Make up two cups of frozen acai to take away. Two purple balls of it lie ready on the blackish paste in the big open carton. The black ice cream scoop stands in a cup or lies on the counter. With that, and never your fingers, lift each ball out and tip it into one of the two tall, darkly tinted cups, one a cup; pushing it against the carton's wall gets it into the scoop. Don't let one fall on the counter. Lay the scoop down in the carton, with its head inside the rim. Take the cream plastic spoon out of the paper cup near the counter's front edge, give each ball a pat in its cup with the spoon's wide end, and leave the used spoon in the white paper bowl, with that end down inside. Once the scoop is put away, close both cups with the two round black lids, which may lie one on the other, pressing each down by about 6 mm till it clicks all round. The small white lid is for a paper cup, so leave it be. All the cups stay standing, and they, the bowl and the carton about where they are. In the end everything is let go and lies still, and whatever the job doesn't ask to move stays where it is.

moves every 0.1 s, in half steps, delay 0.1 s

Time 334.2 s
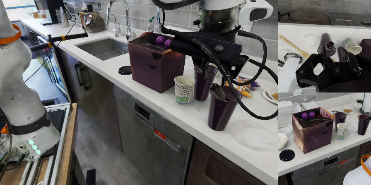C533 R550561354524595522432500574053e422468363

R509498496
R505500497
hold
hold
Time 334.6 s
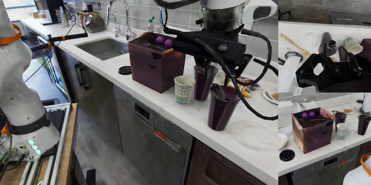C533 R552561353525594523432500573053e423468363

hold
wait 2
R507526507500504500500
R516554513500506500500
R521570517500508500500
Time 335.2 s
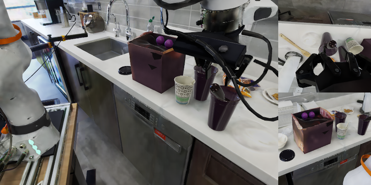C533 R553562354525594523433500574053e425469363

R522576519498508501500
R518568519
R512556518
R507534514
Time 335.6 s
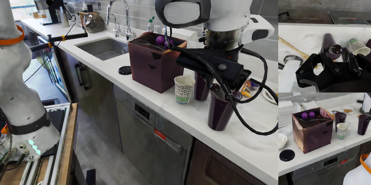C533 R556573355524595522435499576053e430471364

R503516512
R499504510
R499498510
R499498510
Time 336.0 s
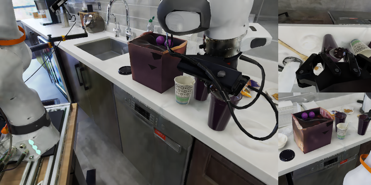C533 R556575356524595522435499576053e432472365

R499498510
R497500509501500497460
R494500506501500497460
R492502503500500500460
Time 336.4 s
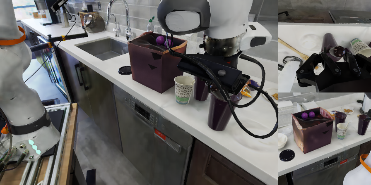C533 R557575357525594521435500576039e432472365

R491502501500500500461
R493498500500500500471
R493498500500500500473
R493498500500500500473
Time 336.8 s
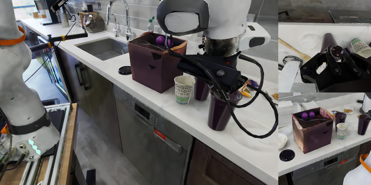C533 R557575357526594521435500576027e432472365

R494498499500500500473
R496498501
hold
hold
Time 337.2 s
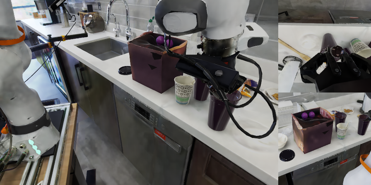C533 R556575357526594522435500576027e431472365

hold
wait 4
R502466499
R502434499
R500398500
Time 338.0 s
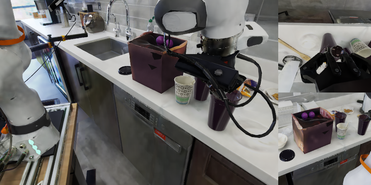C533 R556574357526594522435501576027e430471365

R498374501
R486370522
R475378538
R455394573502500506490
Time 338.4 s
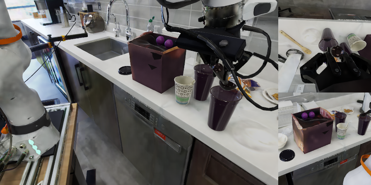C533 R556557359528593522434502575027e423468364

R441404602
R427418621
R418428629499500506490
R409440630
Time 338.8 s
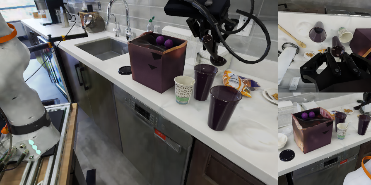C533 R548541378527593523433501574027e411465363

R405446628
R404452626499502503490
R406456625
R407460624499502503490
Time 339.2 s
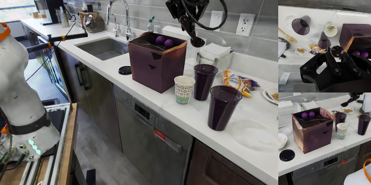C533 R535532400527593525431501573027e400464363

R409462623
R412466624498502504490
R413468625
R416476626
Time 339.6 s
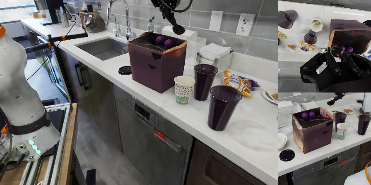C533 R521527422527593526430501571027e393464363

R417480628498502504490
R418494626
R422504624
R433518612
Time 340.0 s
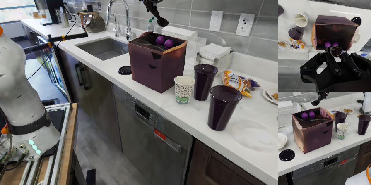C533 R507525444526593526429500570027e389464364

R443526603498504501490
R463528582
R478526568
R496518541
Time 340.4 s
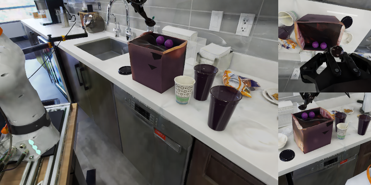C533 R497528459525593526428500569027e388464366

R510510522
R518504509
R519500504
R519500504
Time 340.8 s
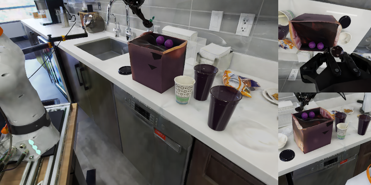C533 R496529461525593526428500569027e389464366

R519500504
R517500503
R514498503
R509494503
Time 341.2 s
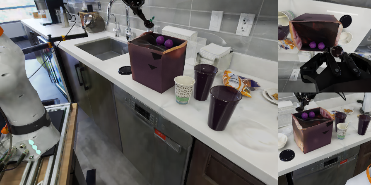C533 R497530461526593525430501571027e390464367

R507494503
R504494502
hold
hold
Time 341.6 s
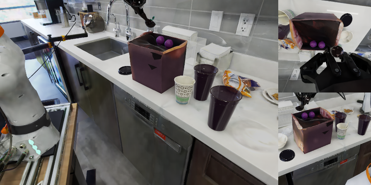C533 R498529462527593526430500571027e391464367

R496502498
R496502498
R496502498
R496502498
R496502498
R496502498
R496500498
hold
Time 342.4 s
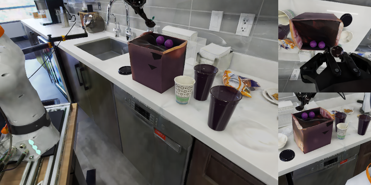C533 R498529462526593525430500571027e391464367

hold
hold
R510504493489498509490
R521508488481498518490
R540514488469498530490
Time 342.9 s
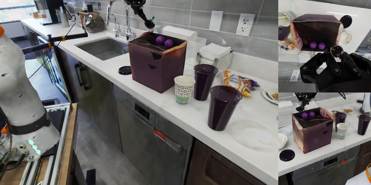C533 R497530461524594523429501571027e393464368

R559520492464498536490
R569526499462498540490
R575530508463498539490
R567530513469498533490
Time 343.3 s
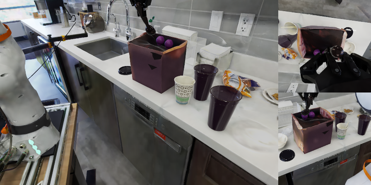C533 R503533455505600501428503569027e409466376

R557526517476498528490
R539514522486498519490
R521504524493498512490
R508496523
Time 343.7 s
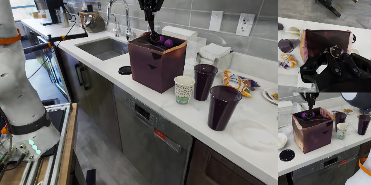C533 R510537455494599491428502569027e423471384

R501492519
R498494516
R497498514
R498502511
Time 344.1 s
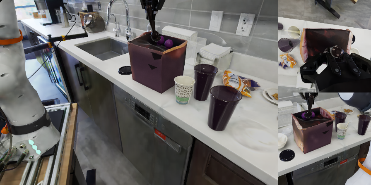C533 R510535457493599490427501568027e426473386

R499504506
R499504503
hold
hold
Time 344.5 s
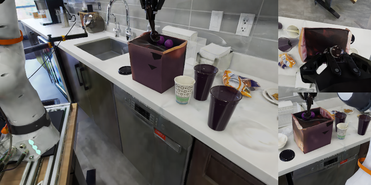C533 R510536458492599490427501568027e427473386

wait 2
R503510501
R505522504
R507532507
R511540509
R514538514
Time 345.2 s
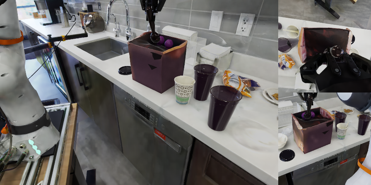C533 R511538458491599489427501568027e428474387

R518534517
R521524520
R522518522504500495490
R524516525504500495490
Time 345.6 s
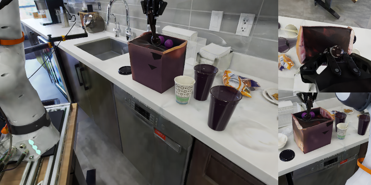C533 R512542459491599489427501568027e430475388

R525514527
R526512528504500495490
R529512529506500494490
R523512523511500491490
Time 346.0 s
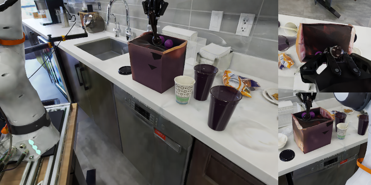C533 R514542461492599489427502568027e431476389

R518514517514500486490
R508514509519500482490
R498516497522500478490
R488518486523502477490
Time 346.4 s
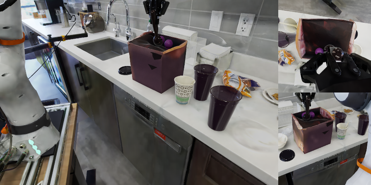C533 R516542463497600493427503568027e430475388

R477516477526502478490
R470512469526502481490
R468510466526500478490
R467500465526498478490
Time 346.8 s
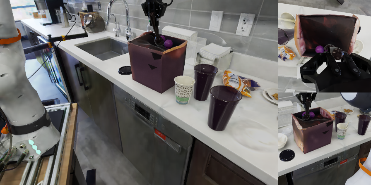C533 R515544463507600502428503569027e421470383

R464490461528498477490
R459470460528498477490
R455456458525498476490
R439446473523498477490
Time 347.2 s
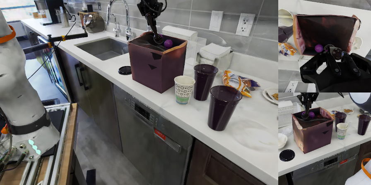C533 R512542462516598512428503570027e410466377

R424440491521498481490
R423448503518498483490
R426456511516498487490
R450476504513500491490
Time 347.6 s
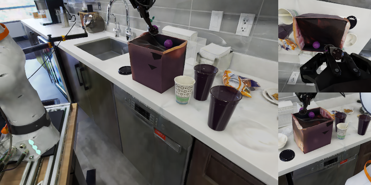C533 R502532463525595520427504569027e397464371

R472492497510502493490
R489502491509502496490
R497506492509502496490
R500506493509502496490
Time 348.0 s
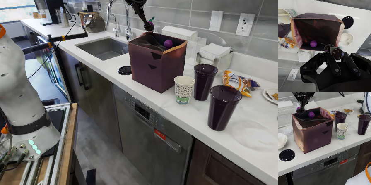C533 R498530463526594521427505568027e393464369

R500504493508502497490
R498502489506502498490
R498500489
R499498491
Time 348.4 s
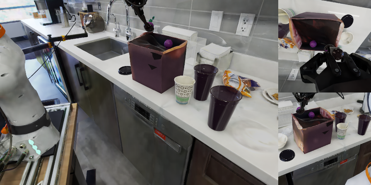C533 R498531463527593524429503570027e392464369

R501498494
hold
hold
R502500503
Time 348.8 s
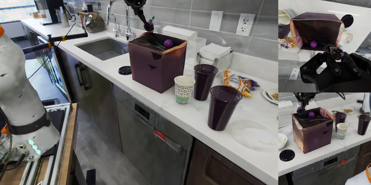C533 R498531462527593524429503570027e390464368

R502500503
R502500503
R502500503
R502500503
R502500503
R502500503
R521486484499500498490
R539472462498498497490
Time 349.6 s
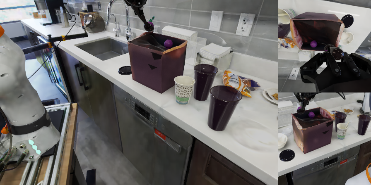C533 R498531461527593524428503569027e391464368

R562460435498498494490
R574452417497498492490
R578458405496496493490
R576464401494496494490
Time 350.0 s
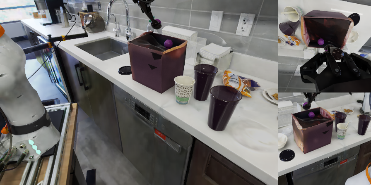C533 R508526453531592525428506569027e391464367

R575478400494496494490
R576490401494496494490
R578504405494496494490
R583514408494496494490
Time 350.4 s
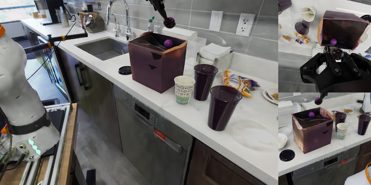C533 R520523436534591523427510568027e393464366

R587526413496496493490
R589536417496496493490
R587550421497496492490
R584560425497496492490
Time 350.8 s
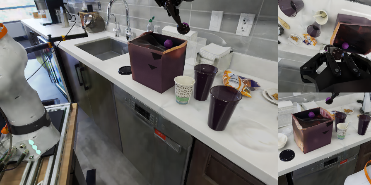C533 R534528419538590521426515566027e398464366

R578574429496494491490
R572586431496494491490
R562592437497496492490
R553594443497496492490
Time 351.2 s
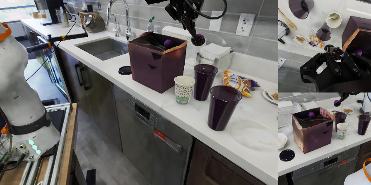C533 R545538408541589521426519564027e405464366

R542580455496496493490
R533566466497496495490
R519540485
R508520497
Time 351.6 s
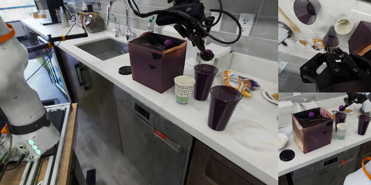C533 R552551400543588520426522563027e412465368

R501506504
R497498507
R497498507
R497498507
R497498507
R494500506
R494500506
R496500505
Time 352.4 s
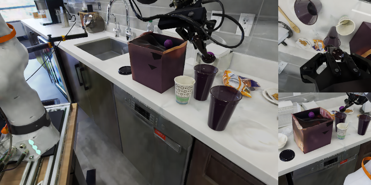C533 R553552400543588520425523563027e413466368

R497500502
hold
hold
hold
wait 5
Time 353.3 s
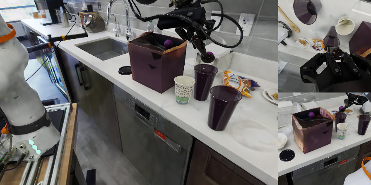C533 R552552400543588520425523562027e413466368

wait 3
R501518504495500503490
R503536508489500505490
R507554510486500507490
R512566511482502509490
R519568514479504512490
R524566515476504511490
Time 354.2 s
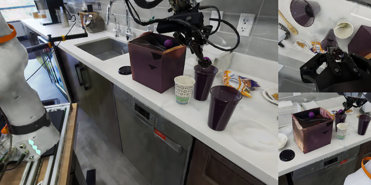C533 R551559402540591515423524560027e416466369

R531542521471504514490
R534520523466504518490
R537498526460504522490
R542486527453506524490
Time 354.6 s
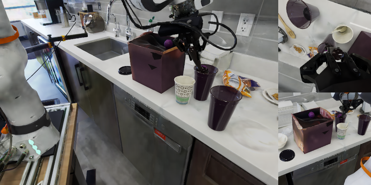C533 R552564405533594502421526555027e423469373

R545484528449506524490
R548486528446506527490
R550492529445508525490
R553496529445508525490
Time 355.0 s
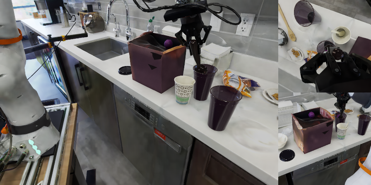C533 R553561411520596480417528548027e432474380

R555500528445508522490
R555502528445508522490
R552504521452508518490
R549506516460508515490
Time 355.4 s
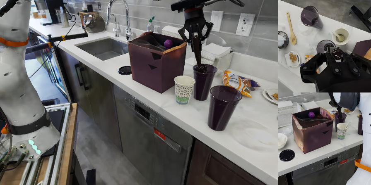C533 R556560416510591460413528541027e443484390

R541504504471508510490
R536502493479506504490
R530498487486506500490
R522494483490504499490
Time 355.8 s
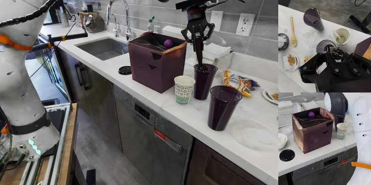C533 R559562419505586450412528539027e451495397

R513486472503504493490
R503480462516504487490
R496466455530504480490
R481454450543504474490
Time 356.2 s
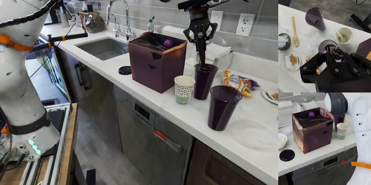C533 R562561418508587452413529540027e451494396

R463434452548506475490
R448422458547506476490
R433410479543508481490
R428406500539506486490
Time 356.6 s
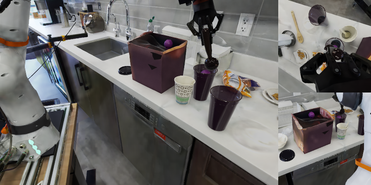C533 R563551411518594471417531547027e440481385

R418402528537508490490
R414400548534508494490
R405406563533510495490
R401412571534512497490
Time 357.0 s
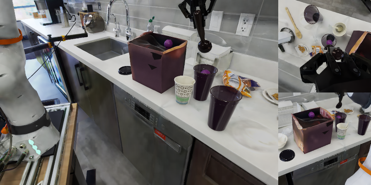C533 R552533417523597490420525555027e426471378

R391430578532514498490
R384442582531514499490
R379462588531514499490
R377478594531516499490
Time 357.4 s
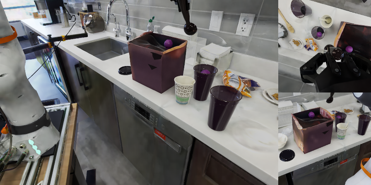C533 R539523429523597503422517560027e416467374

R380502594532516498490
R384522592531516496490
R395540580529516497490
R406552568527516497490
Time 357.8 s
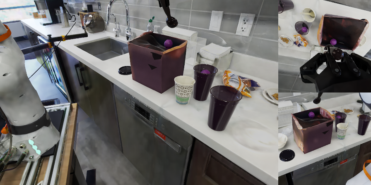C533 R522522445524596517425508565027e406465371

R424550548522514497490
R438544537519512497490
R459526518512510497490
R476512507508510497490
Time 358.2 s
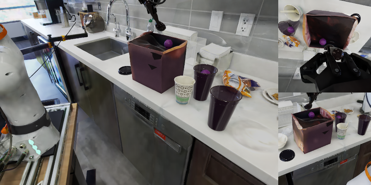C533 R511530455525593525427501568027e399464368

R487500499506508498490
R494496499506508498490
R496496501506508498490
R497496499504506499490
